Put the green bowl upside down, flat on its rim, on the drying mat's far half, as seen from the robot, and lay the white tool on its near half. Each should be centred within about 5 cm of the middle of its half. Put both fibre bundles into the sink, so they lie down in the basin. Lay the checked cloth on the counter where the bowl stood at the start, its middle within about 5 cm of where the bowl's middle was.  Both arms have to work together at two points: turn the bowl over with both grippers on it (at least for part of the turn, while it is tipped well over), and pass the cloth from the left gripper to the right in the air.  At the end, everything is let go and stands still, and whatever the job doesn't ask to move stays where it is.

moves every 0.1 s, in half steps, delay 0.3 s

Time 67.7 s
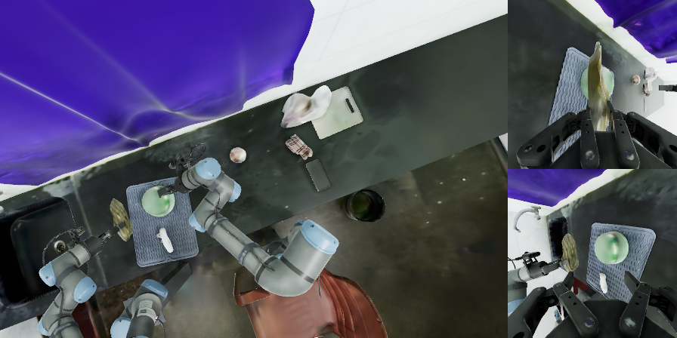C584 R412802257433570475565571526088 L354822222548571552566432532029

L350520451497490503490
L350518451499490504490
L352520451498490506490
L350518451498490506490
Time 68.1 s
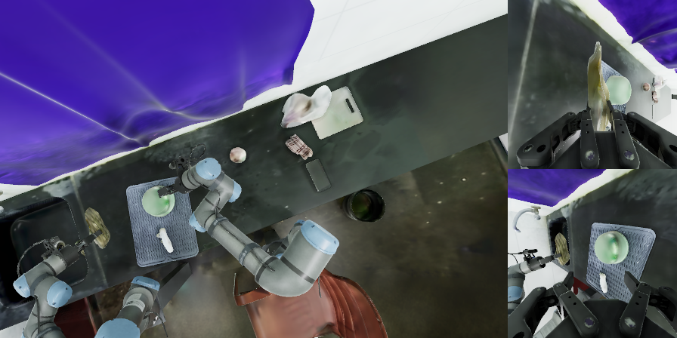C584 R412802256434570475565571526088 L326826213543573553566434537029

L350520451496490505490
L350520451499490504490
L350520451499490504490
L350520451498492506490
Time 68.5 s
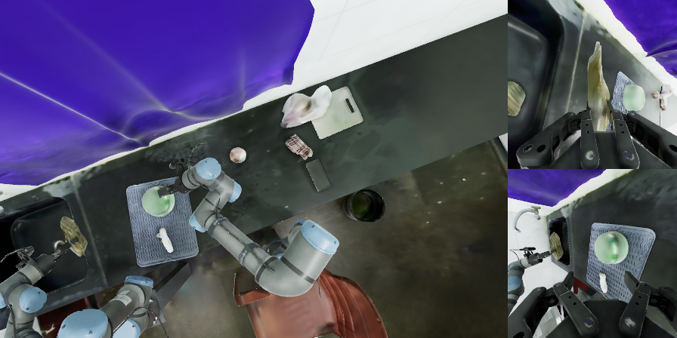C584 R412802256434570475565571526088 L299830203537575555565437543029

L353530452496492505490
L355542453497492503490
L369570456499492504490
L378590460499492504490
